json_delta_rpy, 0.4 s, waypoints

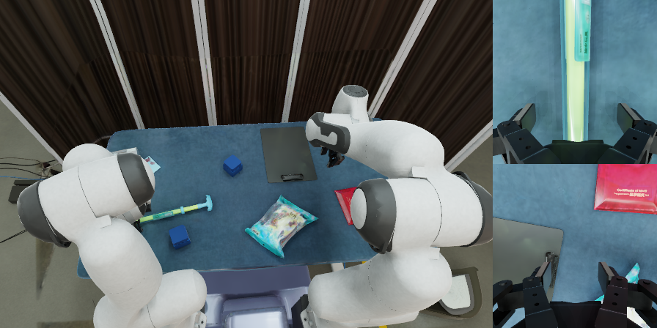R 504 -290 210, 0 0 -100, -97 -24 0, 50. L 352 438 22, 0 0 -100, -97 -24 0, 85. Camera -118 39 1098, 56 -2 -83, -3 -100 1

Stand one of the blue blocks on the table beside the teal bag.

{"right": {"position": {"x": 0.1, "y": -0.1, "z": -0.3}, "rotation": {"roll": -0.1, "pitch": 0.0, "yaw": 0.0}}, "left": {"position": {"x": -2.8, "y": -7.8, "z": 81.5}, "rotation": {"roll": -0.2, "pitch": 0.0, "yaw": 0.1}}}
